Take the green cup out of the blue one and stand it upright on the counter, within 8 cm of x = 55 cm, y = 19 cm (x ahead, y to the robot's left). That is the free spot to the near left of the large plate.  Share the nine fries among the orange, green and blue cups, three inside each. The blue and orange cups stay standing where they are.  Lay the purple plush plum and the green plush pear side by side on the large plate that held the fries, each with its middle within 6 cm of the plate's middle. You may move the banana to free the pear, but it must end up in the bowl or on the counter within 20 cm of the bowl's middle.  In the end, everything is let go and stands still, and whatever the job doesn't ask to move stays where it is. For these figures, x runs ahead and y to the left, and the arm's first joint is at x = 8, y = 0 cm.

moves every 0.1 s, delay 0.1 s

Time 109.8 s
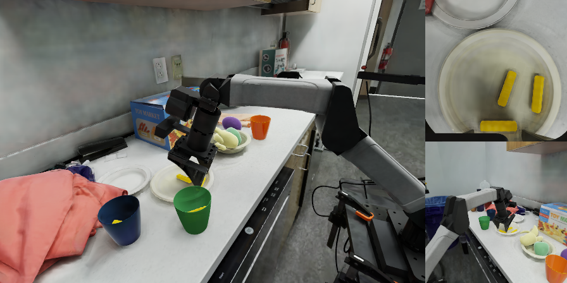C527 R488590362463593510526500597065

R492507503
R492503503501500503500
R492503502501500503500
R492502502501500503500
R492502502501500503500
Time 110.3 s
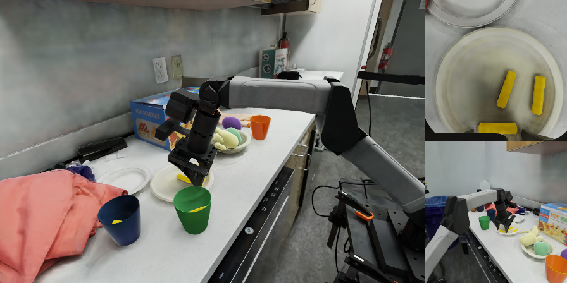C527 R488592362464593510526500597065

R492502502501500503500
R492502502500500503500
R493502501500500503500
R495502501
R497502501
R498499501
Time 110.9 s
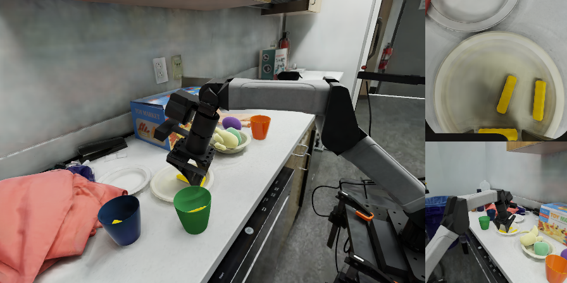C527 R487592363462592510526500597065

R499498501
hold
hold
R500499500500500500480
R500499500500500500480
R500499499500500500492
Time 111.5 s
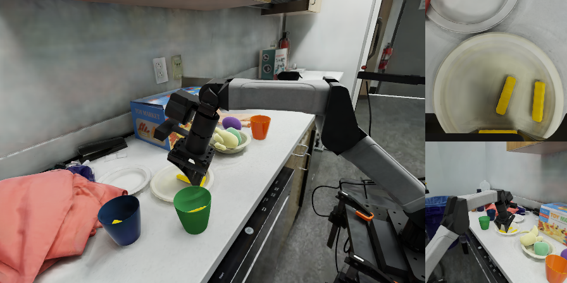C527 R487592363461592510526500596052

R500499499500500500495
R500499500500500500495
R500499500500500500495
R498483500501500503505
R497467500502500507500
R497443498504500513500
R501427494505499516500
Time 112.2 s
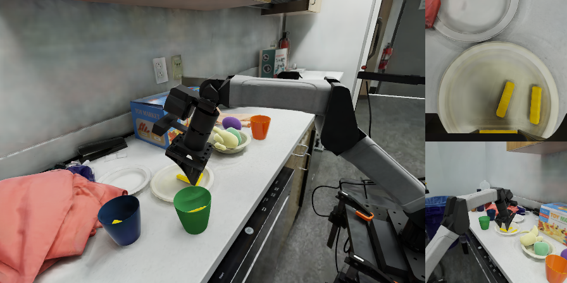C527 R485589364458590511526500596051

R492412482506497522500
R483400471506495529500
R467415453506491530500
R455436438504488529500
R449461431503487525500
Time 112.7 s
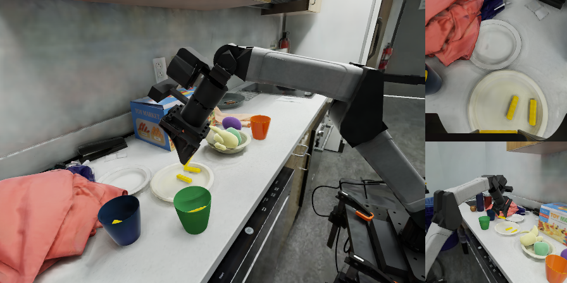C527 R478567356438577513520500598051

R449479433501488521500
R453487442500490518500
R455492450500492517500
R460501459499494513500
R465502464499495511500
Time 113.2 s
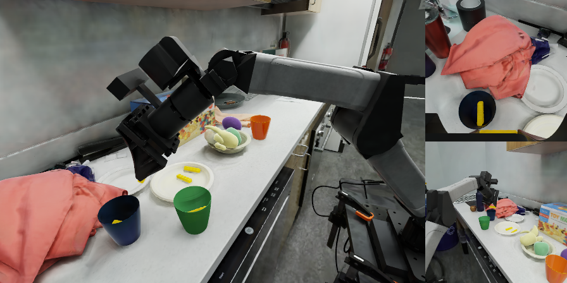C527 R461562332420560502502499600051

R474501473499496508500
R482499481499498506500
R490496489499499504500
R495494494499500503500
R497493494499500503500
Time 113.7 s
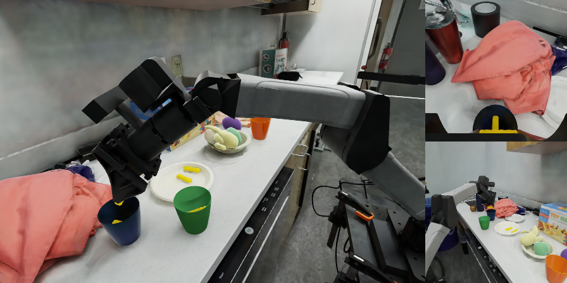C527 R453566324417556498497499600051

R498494494
R498494495
R499495495
R499496495
R500496495
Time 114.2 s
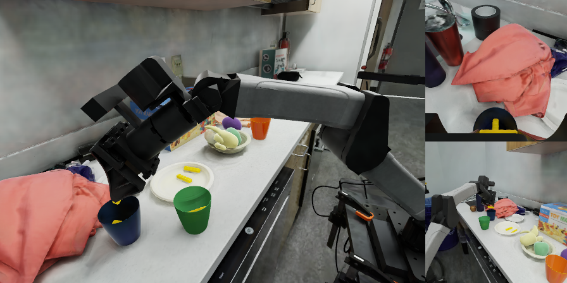C527 R452565324416555498497499600051

R501497496
R501498498
R501498501
R501499502
R502499502
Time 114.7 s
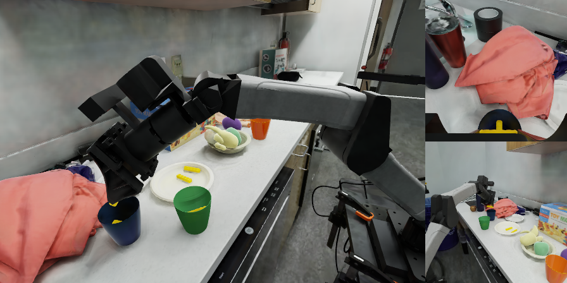C527 R452565322416554497497500600051

R502499502
R501499502
R501496502
R501494502
R501494502
R501495502
R501495502
R501495501
R501495501
R501495501
R501495501
R501495500
R498503502
R496510505500501500500
R495516505
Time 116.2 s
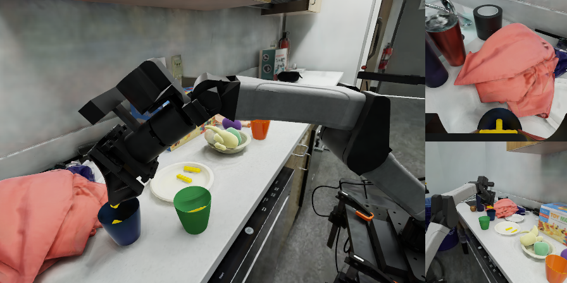C527 R452566322416555497497500600051

R495522504500501498500
R497522504
R497519504500501498500
R498519503
R498513503
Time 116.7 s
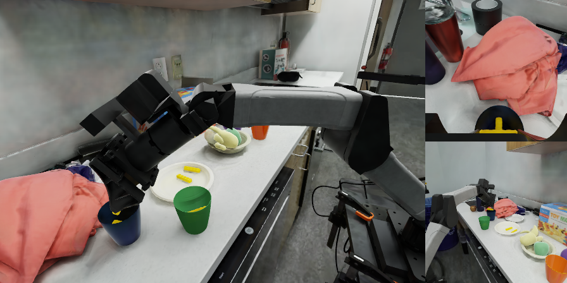C527 R452570323417556498497500600051

R497512503
R497512502
R498512502500500499514
R497512503500500499508
R498512502
R499508502500500499494
R499507500
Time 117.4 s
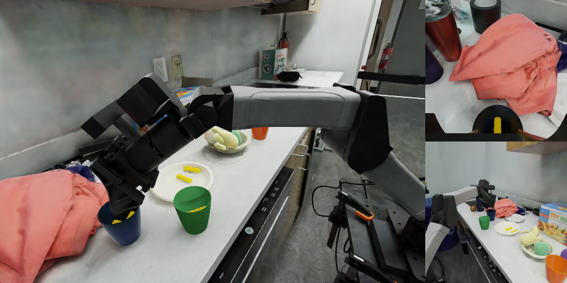C527 R451572323418557498498500600056

R499505499
R500504499
R500503499
R501489499500500501500
R502474499500500503500
R508459509500502506511
R513449519500505507511
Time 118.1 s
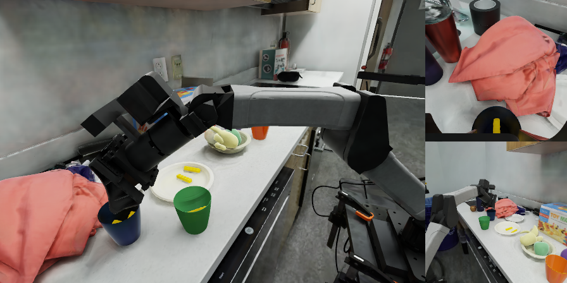C527 R451569324416555498498500600060

R527467539499511501506
R537477557499516496500
R545487568499519493500
R545491571499520492500
R548499567499520489500
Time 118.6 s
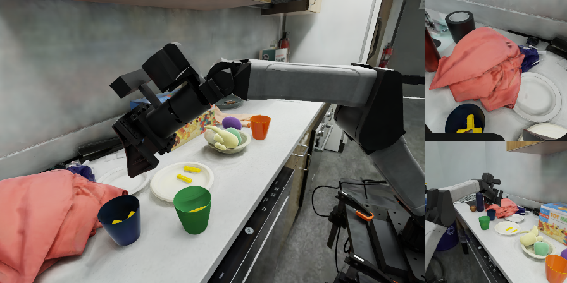C527 R459561342417555511513500599068

R549503562499519488500
R548514555498517486500
R548523550497516485500
R539534536497512485500
R532541523497509486500
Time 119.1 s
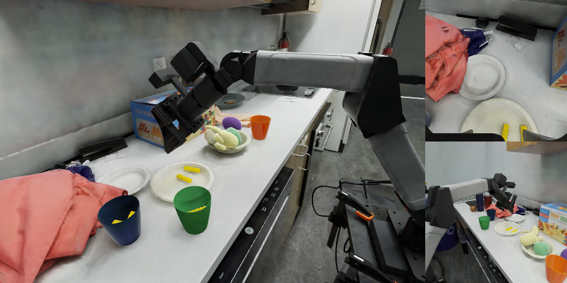C527 R474566368429564529536499593068

R522539509497505489500
R513533500498502492500
R505518498499501497500
R500510499
R498502500
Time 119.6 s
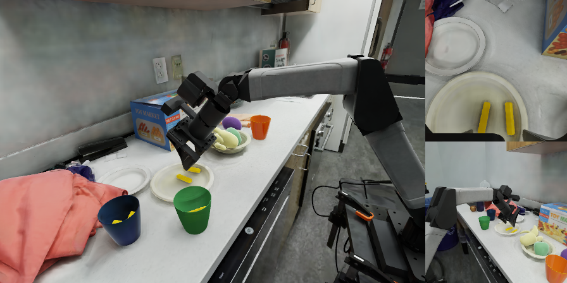C527 R482582373441575530541496591068

R498497500
R497491500
R497490500
R499490500
R499491499
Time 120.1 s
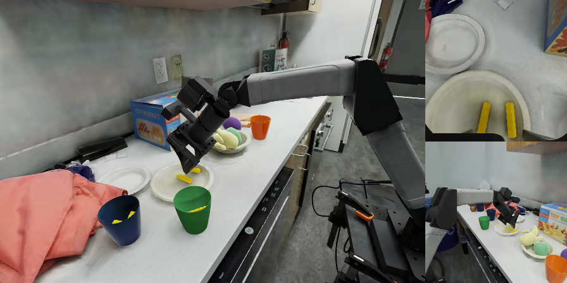C527 R481585373441575530541496591068

R500491499
R500492499
R500492499
R500492499
R500494498
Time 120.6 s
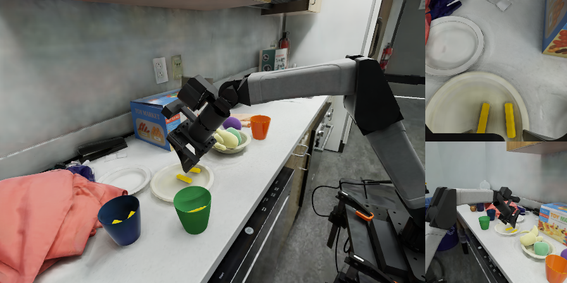C527 R481584373441575531542496591068

R499498498
R499501499
R499502499
R500502499
R499502499
R499502499
R500502499
hold
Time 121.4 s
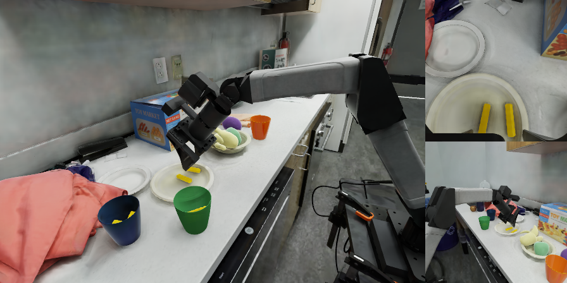C527 R481582373440574531542496591068

R500502500
R500502501
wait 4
R494507502501500502500
R489512504501500504500
R489513504501500504500
R491518503501500503500
R492520503501500503500
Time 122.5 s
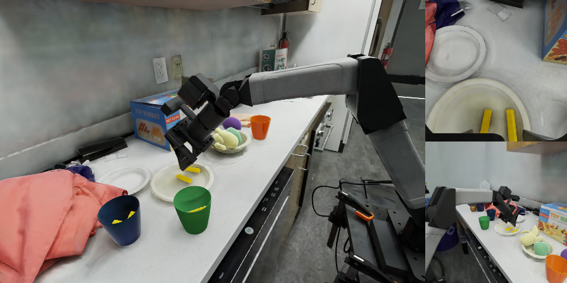C527 R479582373437571532542497591068

R494519502
R496518502
R496516502
R497518501500499501500
R500521500
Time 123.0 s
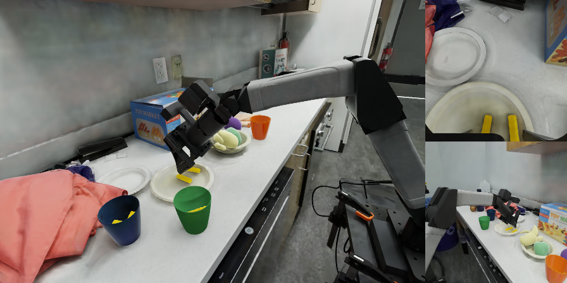C527 R477586374435568533542497591068

R501521500
R501517500
R499511500
R500510500
R500509500
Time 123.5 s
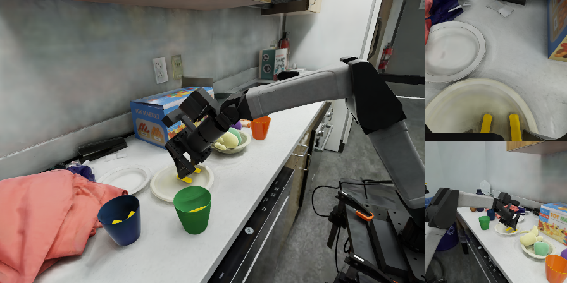C527 R477590374434568533542497591068

R501510500
R502510500
R502510499
R502510499
R502508500
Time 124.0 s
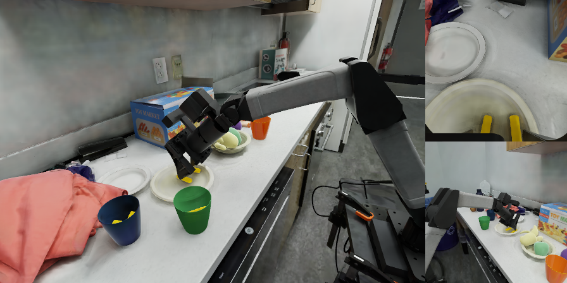C527 R477590374434568533542497591068

R501505500
R500503500
R500502500
R500502500
R500502500
R500502499
R500502499
R500502499
R500502500
R500502500
R500502500
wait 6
R500502500500501499493
